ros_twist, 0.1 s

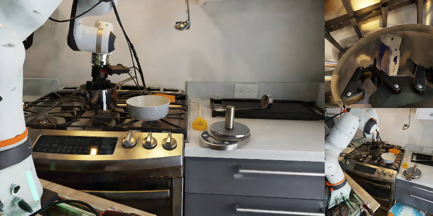R 582 229 77, -13 8 -99, -99 -7 13, 76. Camera -318 -554 414, 85 43 -30, 45 -89 -1

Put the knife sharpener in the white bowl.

twist: {linear: {x: 0.000, y: 0.000, z: 0.000}, angular: {x: -0.04, y: -0.01, z: 0.04}}
gripper: {position: 0.076}
